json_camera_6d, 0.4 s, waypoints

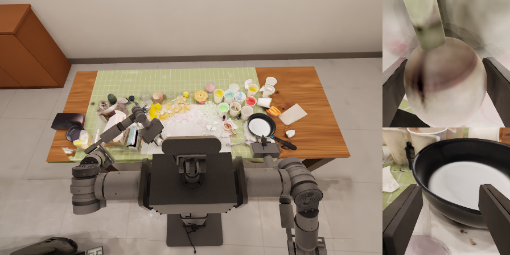R 425 59 1260, 0 -64 77, 100 -2 -2, 37. L -214 94 1352, 31 64 71, 62 -70 36, 47. Camera 1255, -2 -47 -88
{"right": {"position": [0.425, 0.059, 1.260], "rotation": [-0.023, -0.768, -0.640, 1.000, -0.016, -0.017], "gripper": 0.037}, "left": {"position": [-0.214, 0.094, 1.352], "rotation": [-0.722, -0.323, 0.612, 0.617, -0.701, 0.359], "gripper": 0.047}}

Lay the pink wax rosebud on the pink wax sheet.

{"right": {"position": [0.425, 0.060, 1.261], "rotation": [-0.015, -0.770, -0.638, 1.000, -0.009, -0.011], "gripper": 0.036}, "left": {"position": [-0.215, 0.093, 1.346], "rotation": [-0.723, -0.322, 0.611, 0.617, -0.700, 0.360], "gripper": 0.040}}
